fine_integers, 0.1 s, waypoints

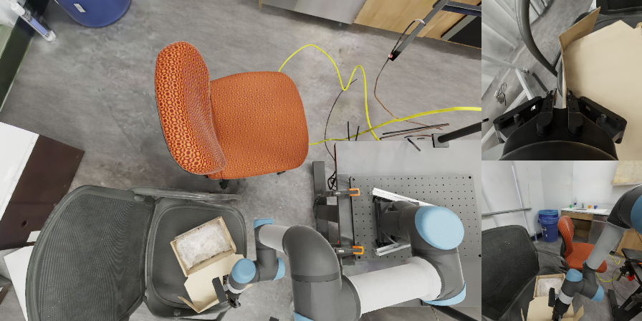R 624 299 584, 25 54 -81, 38 -82 -43, 19. Camera 557 -74 1868, 0 -15 -99, -100 2 0
62406,29882,58365,-25431,-4266,-4719,1945

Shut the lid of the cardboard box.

62858,29133,60852,-24362,-3721,-4228,515
